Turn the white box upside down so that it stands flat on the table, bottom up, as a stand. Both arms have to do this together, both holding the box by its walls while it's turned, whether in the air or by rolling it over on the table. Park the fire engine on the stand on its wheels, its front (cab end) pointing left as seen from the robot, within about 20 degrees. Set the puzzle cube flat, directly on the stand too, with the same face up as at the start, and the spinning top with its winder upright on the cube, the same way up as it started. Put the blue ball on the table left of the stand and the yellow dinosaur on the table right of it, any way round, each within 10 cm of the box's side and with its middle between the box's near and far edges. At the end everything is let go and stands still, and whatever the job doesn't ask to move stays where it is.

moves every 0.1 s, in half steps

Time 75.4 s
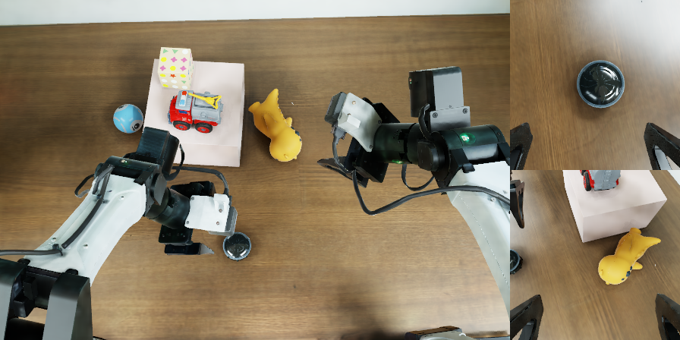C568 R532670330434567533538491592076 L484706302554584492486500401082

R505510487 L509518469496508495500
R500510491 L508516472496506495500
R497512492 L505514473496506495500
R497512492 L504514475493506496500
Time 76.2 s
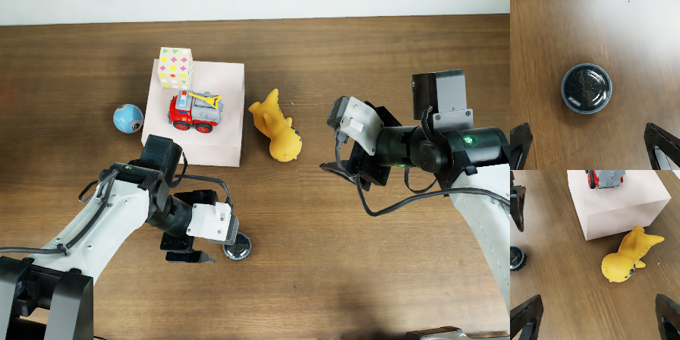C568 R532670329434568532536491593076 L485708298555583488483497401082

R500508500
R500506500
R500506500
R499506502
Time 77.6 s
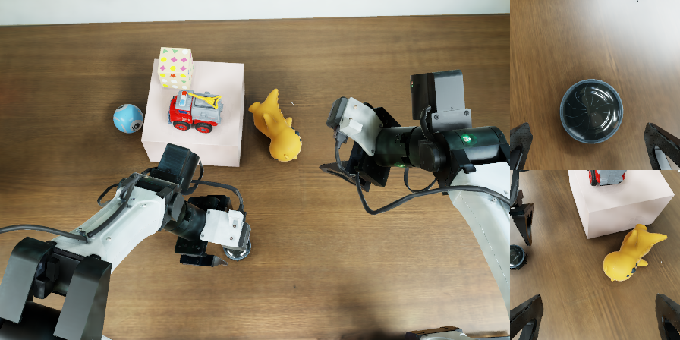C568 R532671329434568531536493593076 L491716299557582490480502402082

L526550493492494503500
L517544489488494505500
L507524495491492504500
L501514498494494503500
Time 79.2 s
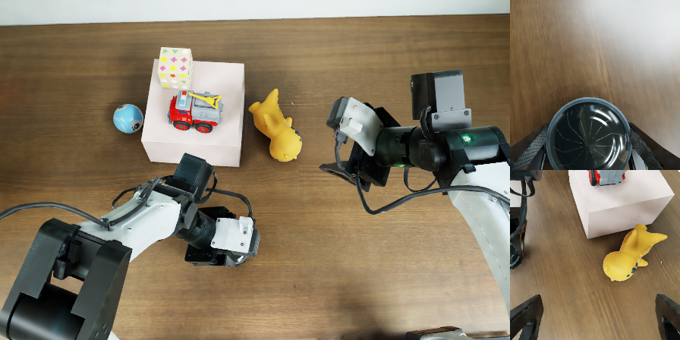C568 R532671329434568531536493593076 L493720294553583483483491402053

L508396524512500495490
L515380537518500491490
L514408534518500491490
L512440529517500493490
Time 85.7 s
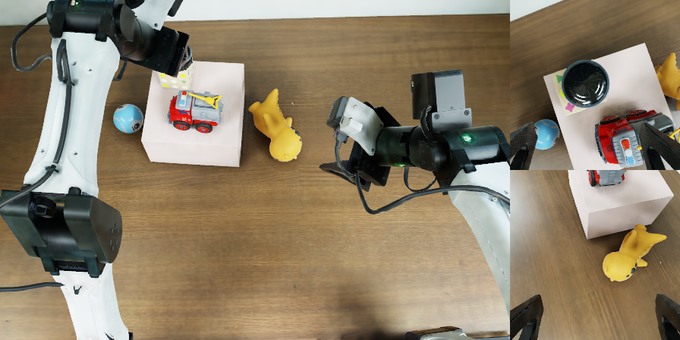C568 R532671329434568531536493593076 L464665370521587545592497462075

L498428490517500498500
L501444494514500498500
L500448496513500500500
L500448496512500499500
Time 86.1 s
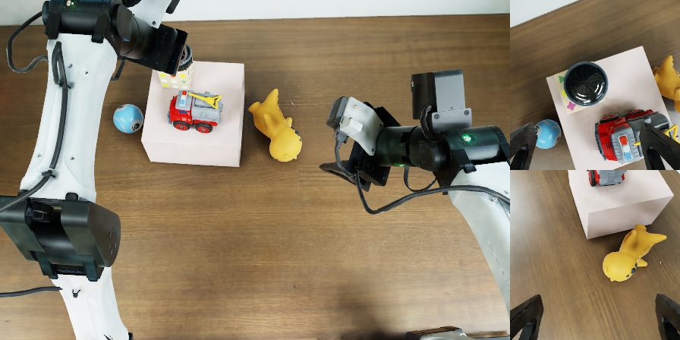C568 R532671329434568531536493593076 L464662369521586547593498462075

L500450496512500499500
L500462496509500500500
L500480496
hold
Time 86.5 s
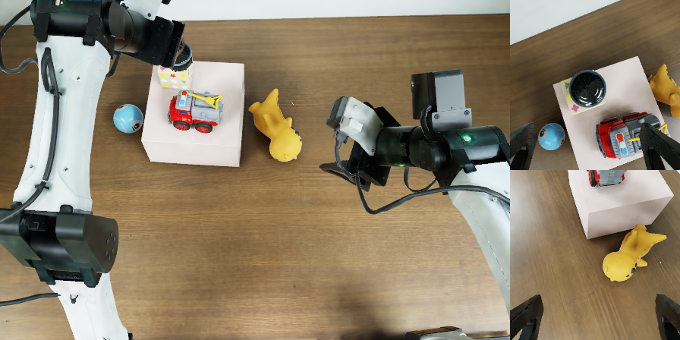C568 R532671329434568531536493593076 L464656369522583552593500462075

L502508501
L502510501
L501508503
L502508501
L502508501
L501508503
L502508501
L502508501
L502508501
L502508501
L501508503
L501508503
L501508503
L501508503
L499508502
L499508502
L501506503
L502506501
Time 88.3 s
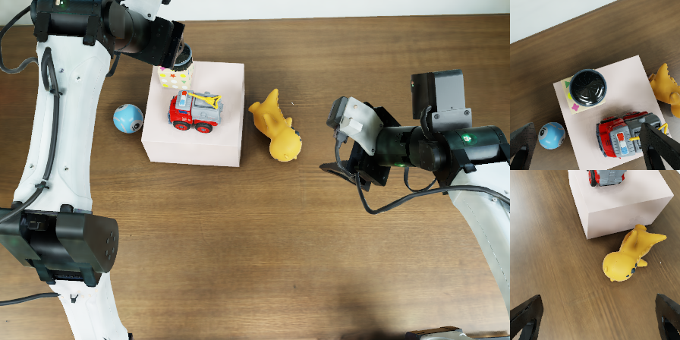C568 R532671329434568531536493593076 L464656369521583551593500462075

L500504500
hold
hold
hold
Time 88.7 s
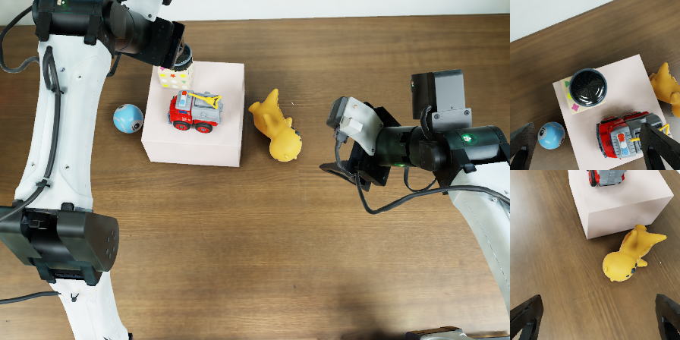C568 R532671329434568531536493593076 L464657369521583551593499462075

hold
hold
hold
hold
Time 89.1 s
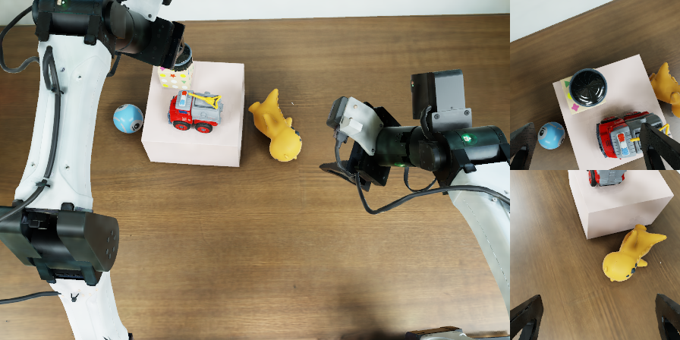C568 R532671329434568531536493593076 L464657369521583551593499462075

done
